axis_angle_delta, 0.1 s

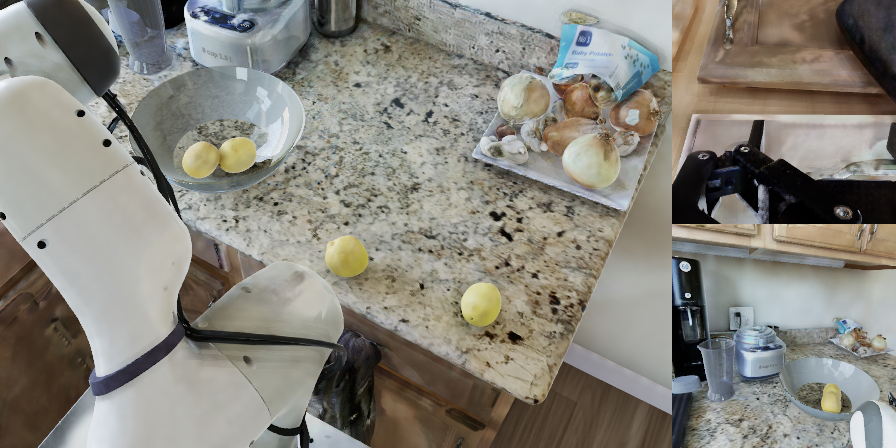R 306 441 -147, 52 0 -85, 3 100 2, 88. Camera -168 -206 846, 54 31 -78, 49 -87 0

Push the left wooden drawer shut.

position: 0.2 -0.3 0.1; rotation: -0.44 -0.74 -0.51 0.5
